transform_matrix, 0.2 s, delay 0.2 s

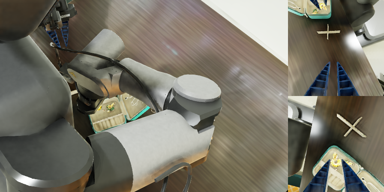R 198 60 50, -5 14 -99, 93 36 1, 25. L 224 268 104, -18 -47 -86, -94 34 0, 15. Camera 32 -357 955, 28 35 -89, 78 -62 0
right matrix: -0.356 0.933 -0.047 0.198 0.923 0.360 0.138 0.060 0.145 0.005 -0.989 0.050; gripper: 0.025
left matrix: -0.296 -0.939 -0.177 0.224 -0.812 0.344 -0.471 0.268 0.503 0.004 -0.864 0.104; gripper: 0.015

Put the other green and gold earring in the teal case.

right matrix: -0.355 0.934 -0.048 0.197 0.924 0.358 0.133 0.058 0.141 0.003 -0.990 0.032; gripper: 0.019
left matrix: -0.295 -0.939 -0.177 0.224 -0.812 0.344 -0.471 0.268 0.503 0.005 -0.864 0.104; gripper: 0.016
